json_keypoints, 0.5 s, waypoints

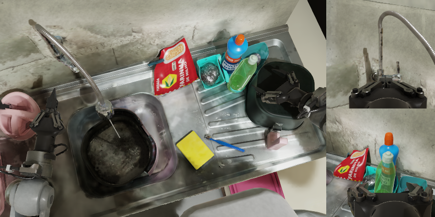R 432 -389 206, 77 31 -55, 38 -93 1, 89. L 510 239 358, 93 -36 3, -36 -93 0, 0. Camera 123 40 1238, 28 -8 -96, -28 -96 0
{"right": {"points": [338.9, -426.2, 272.3, 411.2, -338.6, 205.3, 452.4, -439.9, 206.7]}, "left": {"points": [398.2, 281.9, 354.1, 506.6, 229.6, 357.8, 513.8, 248.3, 357.8]}}

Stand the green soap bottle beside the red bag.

{"right": {"points": [341.7, -423.9, 267.7, 414.3, -335.6, 201.9, 455.2, -437.0, 201.9]}, "left": {"points": [394.3, 283.1, 355.2, 502.6, 230.6, 359.1, 509.8, 249.3, 359.1]}}
